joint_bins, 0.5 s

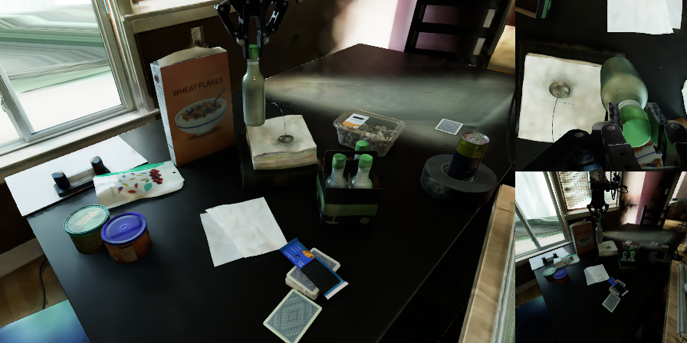R joints 7 10 -9 -107 3 116 33, 603 -8 346, -1 2 -100, 57 82 1, 25. Camera 198 505 534, 50 -63 -59, -80 -60 -3

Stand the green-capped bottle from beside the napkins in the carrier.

121 88 126 82 120 134 133 0
